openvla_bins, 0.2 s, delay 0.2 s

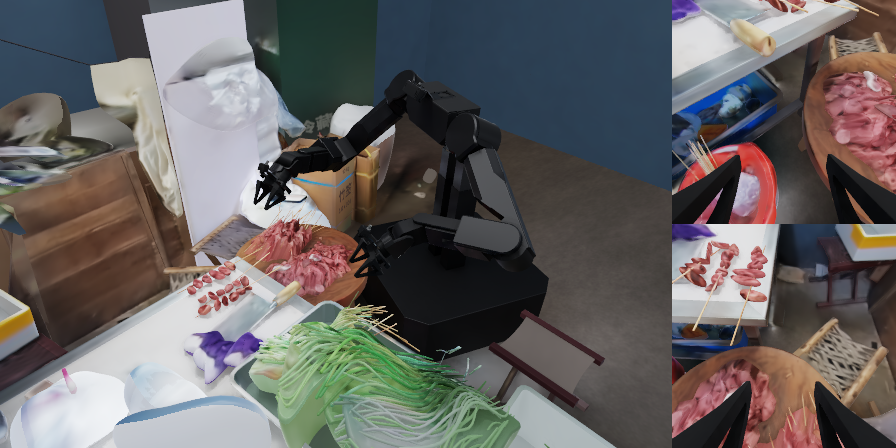R -242 -65 1620, -53 82 -20, -77 -37 52, 48. L 58 126 1456, -80 56 20, -17 -55 82, 67. Camera 1116, 0 -83 -56

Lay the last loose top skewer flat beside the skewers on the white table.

128 125 131 128 128 128 127 128 128 128 128 128 128 174
